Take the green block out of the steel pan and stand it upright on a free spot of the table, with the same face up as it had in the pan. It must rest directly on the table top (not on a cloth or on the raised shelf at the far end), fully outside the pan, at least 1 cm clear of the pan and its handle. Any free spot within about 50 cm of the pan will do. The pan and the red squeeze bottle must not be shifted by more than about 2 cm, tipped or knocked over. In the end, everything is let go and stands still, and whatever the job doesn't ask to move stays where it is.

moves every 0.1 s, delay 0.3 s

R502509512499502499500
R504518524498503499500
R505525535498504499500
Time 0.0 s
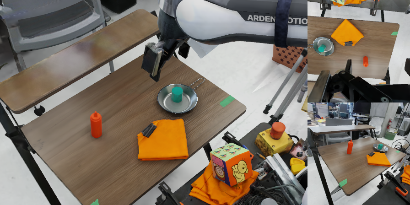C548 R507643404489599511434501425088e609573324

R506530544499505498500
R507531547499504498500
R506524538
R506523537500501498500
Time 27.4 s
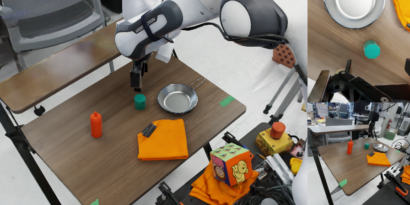C548 R490728479500600500480500402088e553600401

R498502502
R499502502
R499502502
R499502501
R499502501
R500502501
R500502501
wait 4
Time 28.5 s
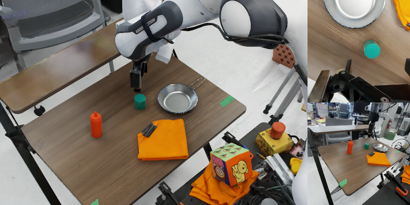C548 R489729479500600500480500402088e553600401

hold
hold
hold
hold
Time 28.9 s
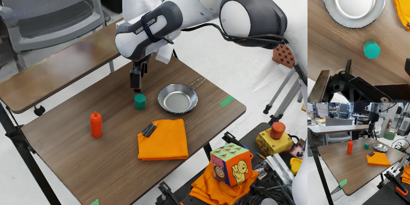C548 R489729479500600500480500402088e553600401

hold
hold
hold
hold
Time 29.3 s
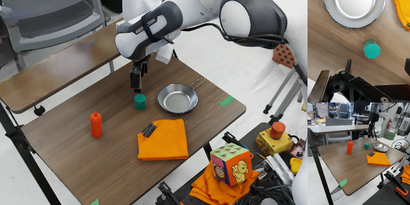C548 R489729479500600500480500402088e553600401

hold
hold
hold
hold
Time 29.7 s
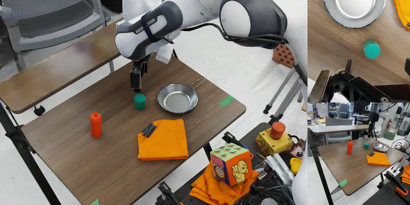C548 R489729479500600500480500402088e553600401

done
